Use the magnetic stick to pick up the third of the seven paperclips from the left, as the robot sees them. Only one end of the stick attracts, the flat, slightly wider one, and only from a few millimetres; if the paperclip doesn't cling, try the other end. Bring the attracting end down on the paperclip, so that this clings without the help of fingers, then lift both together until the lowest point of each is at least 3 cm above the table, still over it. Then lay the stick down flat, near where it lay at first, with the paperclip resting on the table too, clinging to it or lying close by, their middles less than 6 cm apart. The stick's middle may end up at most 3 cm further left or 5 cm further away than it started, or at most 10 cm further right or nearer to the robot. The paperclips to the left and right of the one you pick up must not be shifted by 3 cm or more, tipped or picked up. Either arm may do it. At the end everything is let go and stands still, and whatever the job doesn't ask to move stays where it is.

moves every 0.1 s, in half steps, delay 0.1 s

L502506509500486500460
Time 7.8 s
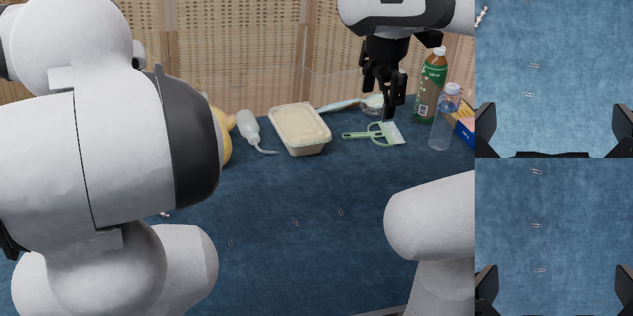C537 R565655493501600504523504403085e590574374 L442658460503600499524499403085e469574346

L506510518500474500460
L511522531500458500460
L513528538500446500467
L514536545500440500475
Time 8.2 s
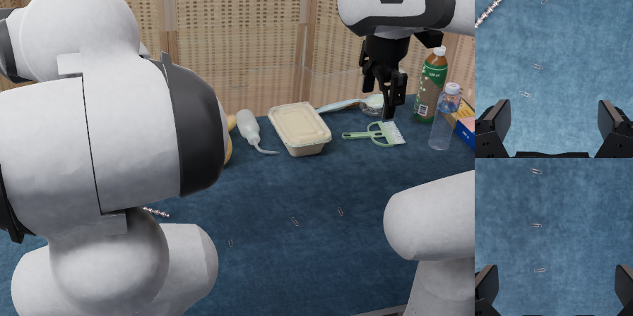C537 R565655493501600504523504403085e590574374 L444661464503600500546499411060e470572350

L515542547500436500484
L517548549502434500493
L517550549502432500500
L515554547502432500500
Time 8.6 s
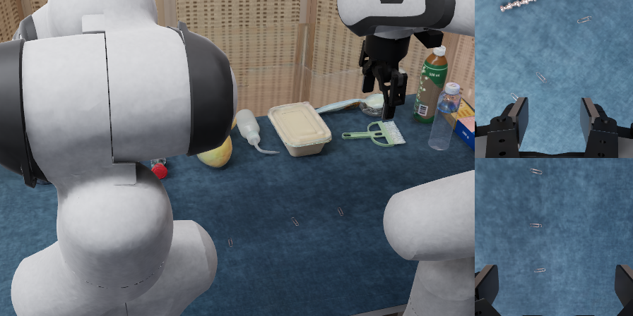C537 R565655493501600504523504403085e590574374 L447670474503600502582499443040e471569362

L513558547500434500500
L515560547500434500500
L515560547500432500500
L514562545501432502500
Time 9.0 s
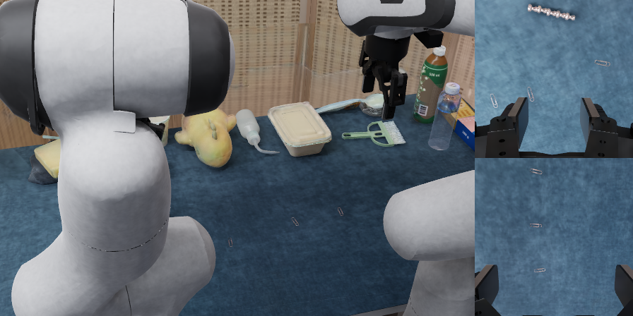C537 R565655493501600504523504403085e590574374 L449682482502600503600499491040e470567376

L512564542501434502500
L513566540501434502500
L513564540500434502500
L511564540500434502500
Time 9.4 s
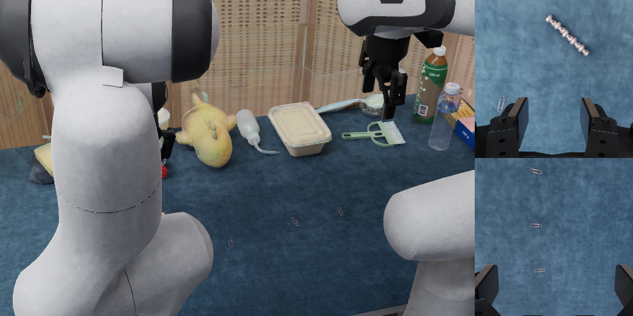C537 R565655493501600504523504403085e590574374 L452695490499600504591499541040e465567391

L509564539500434502500
L508564535501434502500
L509562531501434502500
L508550525501444502500
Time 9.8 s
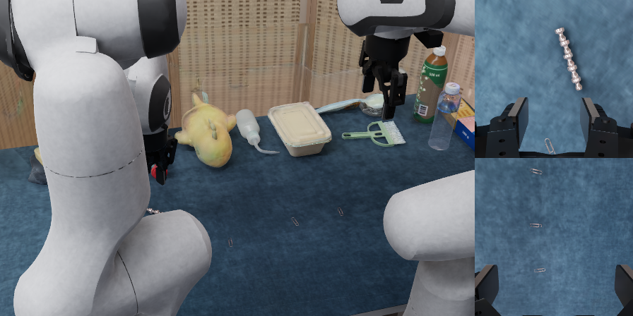C537 R565655493501600504523504403085e590574374 L454708497497600503560500580040e457570407

L505542520500454502500
L504534517500474500500
L504534516500492500500
L502526511
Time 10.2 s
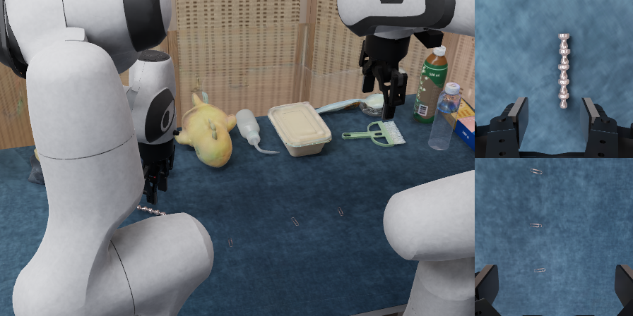C537 R565655493501600504523504403085e590574374 L455717501495600502537500593040e452574416

L501516506
L501504504
hold
hold
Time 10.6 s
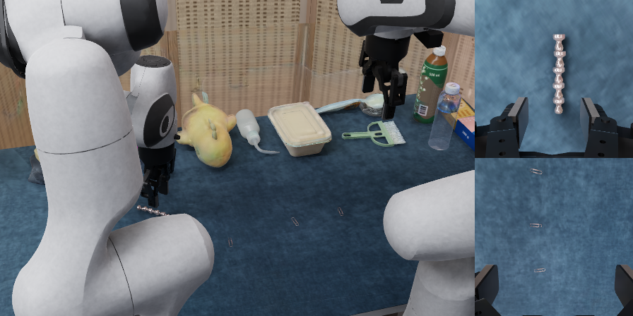C537 R565655493501600504523504403085e590574374 L456719502495600502536500593040e450576419

hold
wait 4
L499512504500500500487
L499524506500500500487
L499540506500500500490
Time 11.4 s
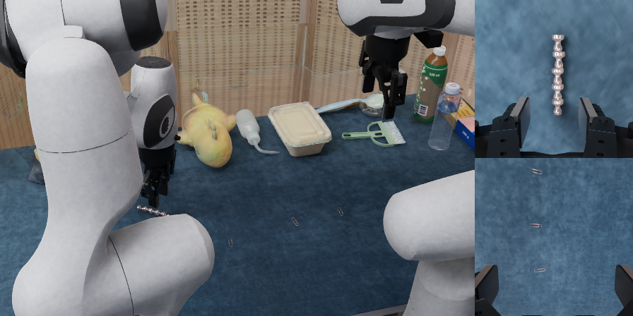C537 R565655493501600504523504403085e590574374 L456721502495600502536500593033e450577420

L499544504
L499536504
L499526504
L500516502
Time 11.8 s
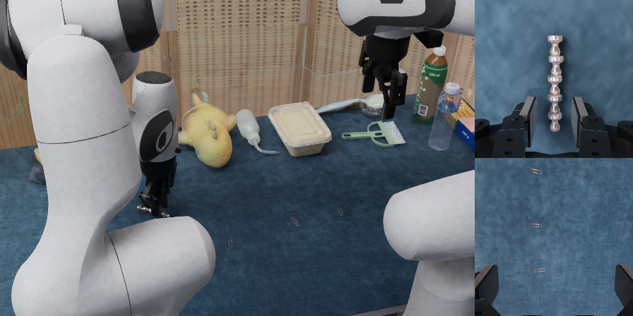C537 R565655493501600504523504403085e590574374 L456729503495600502536500593027e448581427

L500512500
L500506500
L500502502
L500500500500500500473
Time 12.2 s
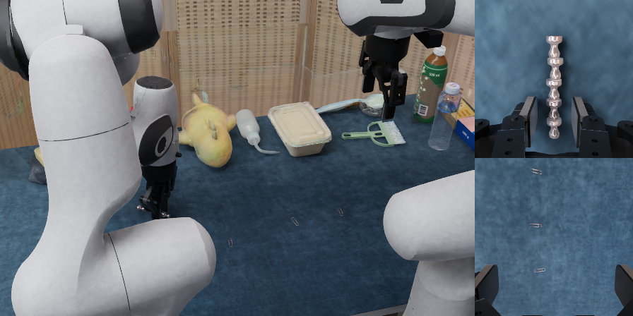C537 R565655493501600504523504403085e590574374 L455731503495600502536500593027e448582428

L500500500500500500473
L500500500500500500475
L500500498500500500484
L500500498500500500490
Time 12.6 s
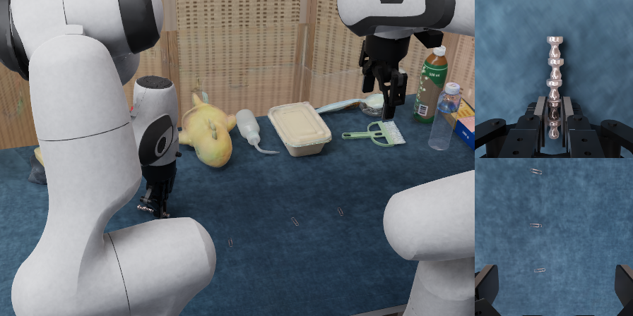C537 R565655493501600504523504403085e590574374 L455731503495600502536500593011e448582428

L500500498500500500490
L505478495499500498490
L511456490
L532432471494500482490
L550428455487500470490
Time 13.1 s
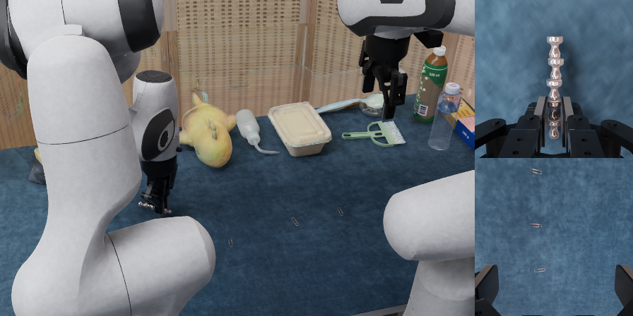C537 R565655493501600504523504403085e590574374 L457726502498600501536500593011e449579424

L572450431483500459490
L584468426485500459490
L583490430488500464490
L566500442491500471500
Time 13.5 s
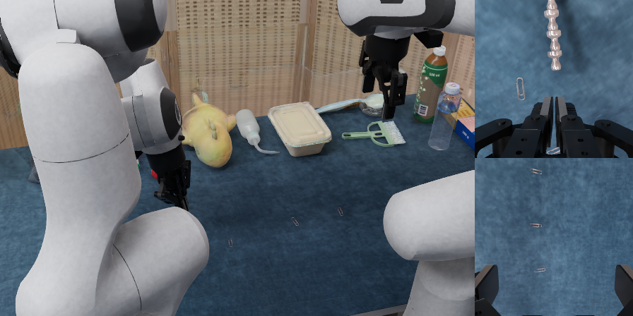C537 R565655493501600504523504403085e590574374 L472717488523597490536501593003e451573414

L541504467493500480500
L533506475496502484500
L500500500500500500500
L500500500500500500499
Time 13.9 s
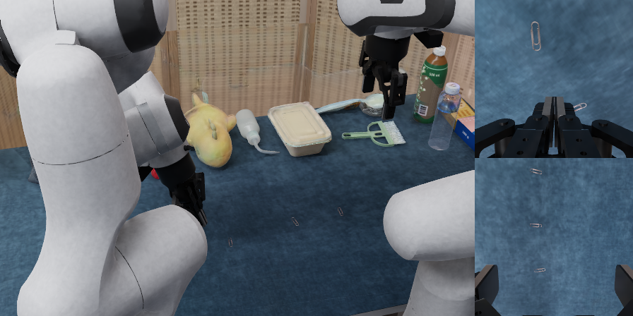C537 R565655493501600504523504403085e590574374 L480718481535593485536501593001e452573413

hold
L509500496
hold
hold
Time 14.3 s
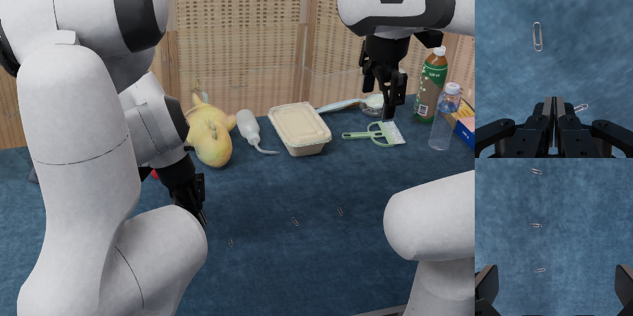C537 R565655493501600504523504403085e590574374 L480718481534593485537501593001e452573413

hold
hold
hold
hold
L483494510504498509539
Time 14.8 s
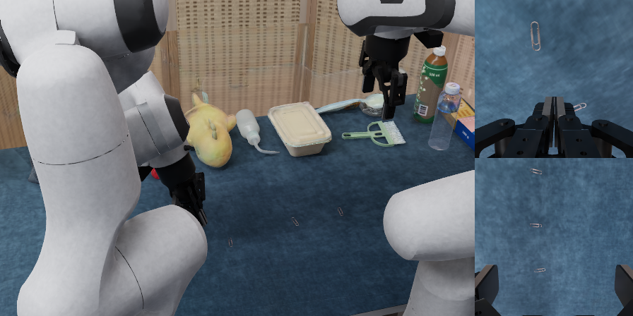C537 R565655493501600504523504403085e590574374 L480718481535593485537501593001e452572412

L466488521508496518539
L440484535513494532536
L428486540515492541528
L433500539515492541520
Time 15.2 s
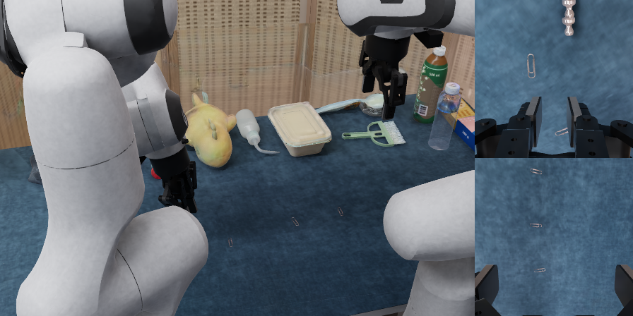C537 R565655493501600504523504403085e590574374 L472715487521598493533500594024e454571410

L445512532511494538511
L466520521508496527500
L475520517506496518500
L487514509502498509500
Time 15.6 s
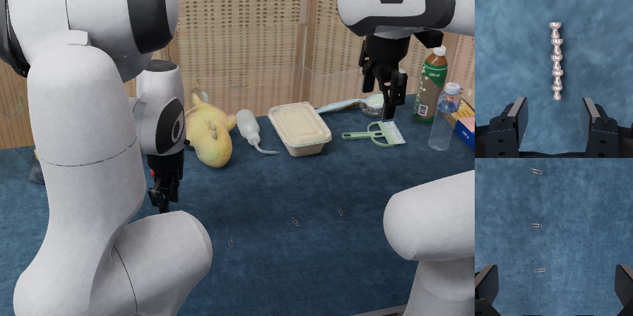C537 R565655493501600504523504403085e590574374 L462717492498600501529499596040e454572412

L490510506
L499504504
hold
hold
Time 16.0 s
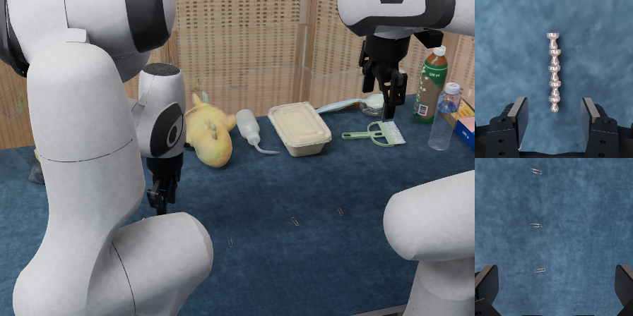C537 R565655493501600504523504403085e590574374 L461719493496600502529500596040e453573414

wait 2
L498514500500498500487
L496528501500496500487
L495544503500496500490
L497548505
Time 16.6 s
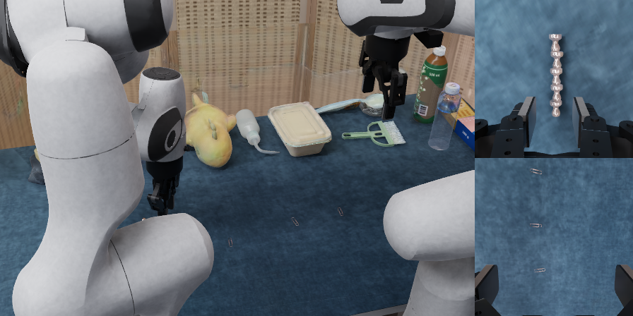C537 R565655493501600504523504403085e590574374 L460722493495600501527500596028e452574417

L499538504
L501530502
L500518502
L500512502
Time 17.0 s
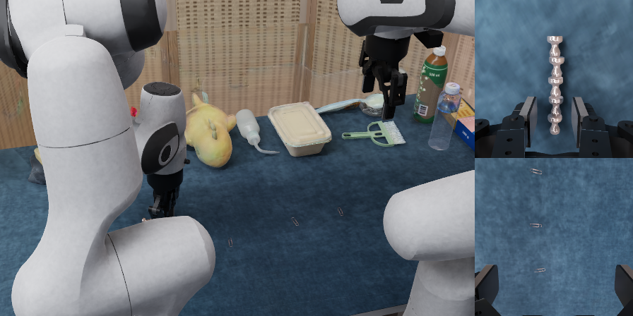C537 R565655493501600504523504403085e590574374 L460730493495600501527500596027e450578423

L500506502
L500504502
L501502502502500499473
L501502502500500498473
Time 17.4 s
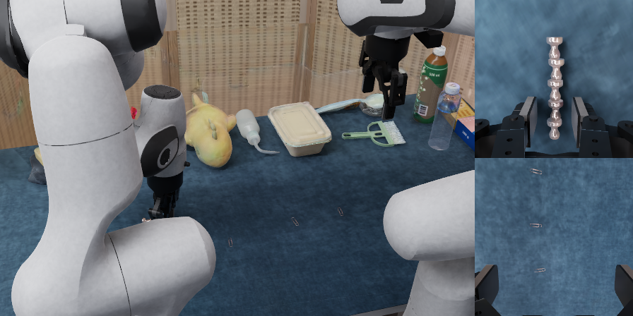C537 R565655493501600504523504403085e590574374 L460731494495600501527500596026e449579424

L500500500500500500475
L500500498500500500484
L500500500500500500489
L500500500500500500489
